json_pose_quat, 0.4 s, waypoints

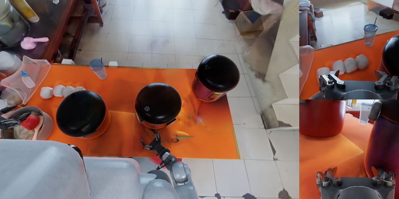R 228 -165 52, 65 62 -45, 74 -65 17, 88. L 298 459 267, 76 -29 -59, -37 -93 -2, 89. Camera 107 -175 931, 38 -1 -92, 3 -100 2
{"right": {"position": [0.228, -0.165, 0.052], "rotation": [0.149, -0.757, -0.388, -0.504], "gripper": 0.088}, "left": {"position": [0.298, 0.459, 0.267], "rotation": [0.075, 0.874, -0.173, 0.448], "gripper": 0.089}}

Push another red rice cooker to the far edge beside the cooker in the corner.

{"right": {"position": [0.270, -0.171, 0.064], "rotation": [0.114, -0.759, -0.361, -0.530], "gripper": 0.089}}
